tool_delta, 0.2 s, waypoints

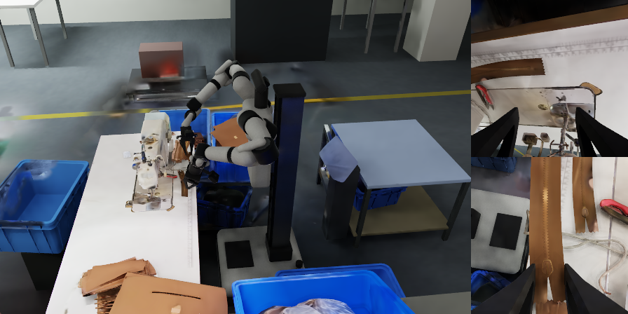R -239 1177 1757, 11 81 -58, -96 -6 -27, 26. L -205 1140 1462, -33 92 21, -14 17 -98, 50. Base. Camera 1245, 0 56 83, 100 0 0

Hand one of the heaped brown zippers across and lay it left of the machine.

R519511511501500496494 L512478509498506530501 B500500500
